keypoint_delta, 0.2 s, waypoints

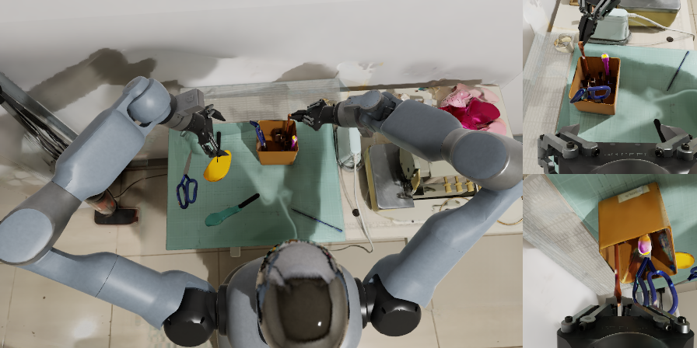R 81 1056 509, -71 64 28, -38 -1 -93, 6. L -109 983 408, 49 87 6, 12 0 -99, 103. Camera 1267, -1 96 29, 100 1 0

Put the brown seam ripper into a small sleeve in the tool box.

R500502501499500495503500505 L500500500500500500501500500
